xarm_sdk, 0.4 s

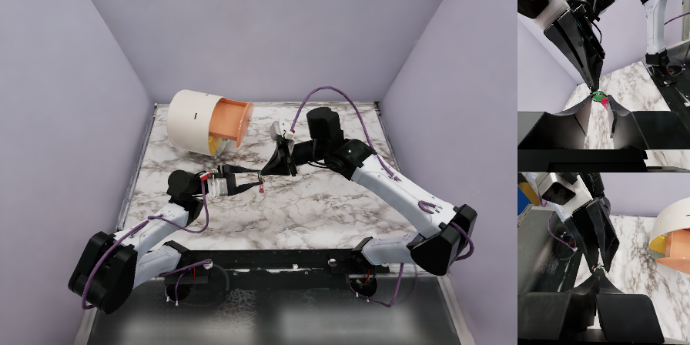R 207 21 299, -11 96 -28, 99 11 -2, 2. L 198 46 274, 1 -98 21, -88 -11 -46, 30. Camera -113 44 852, 49 -1 -87, -1 -100 0
right.set_servo_cartesian([207.2, 20.7, 299.1, -174.8, -74.0, 91.2])
right.set_gripper_position(18)
left.set_servo_cartesian([198.5, 45.8, 274.1, -65.8, -59.9, 159.6])
left.set_gripper_position(292)

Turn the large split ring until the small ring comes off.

right.set_servo_cartesian([207.3, 20.7, 299.0, -174.9, -73.9, 91.2])
right.set_gripper_position(0)
left.set_servo_cartesian([199.0, 46.4, 274.1, -65.7, -59.8, 160.0])
left.set_gripper_position(142)
